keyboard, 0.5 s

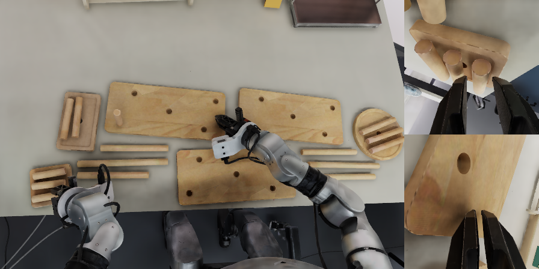R 156 679 233, -52 62 58, -32 -78 54, 4. L -214 673 30, -63 75 17, 17 35 -92, 22. Camera 704, 15 95 26, 99 -16 0

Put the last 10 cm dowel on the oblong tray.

R> a12 r23 j1 L> d10 r28 w12 i3 q1 l6 x1
